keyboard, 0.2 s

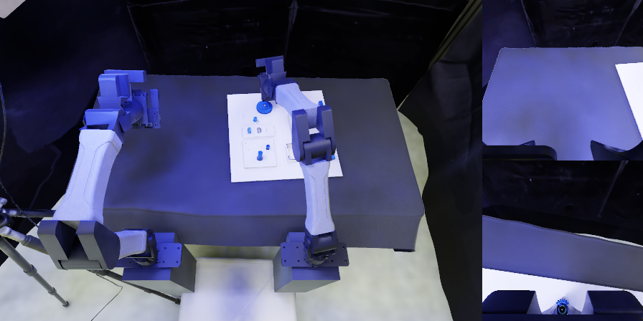R 102 884 751, -13 70 70, 98 -1 19, 12. L -277 690 500, 0 67 74, 100 2 -1, 73. Camera 917, 0 88 47, 100 0 0

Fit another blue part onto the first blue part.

R> r26 i1 z14
